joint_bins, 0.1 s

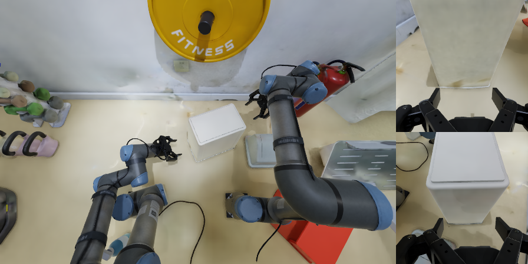R joints -95 -99 -85 -106 124 -123, 475 -331 323, -23 57 -79, 93 37 0, 87. L joints -72 -61 -154 -50 40 84, 320 59 155, 29 -71 -64, -93 -37 0, 88. Camera 72 -47 1022, 37 -1 -93, 1 -100 1

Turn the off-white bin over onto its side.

129 129 126 130 128 129 255 118 109 127 159 130 113 255
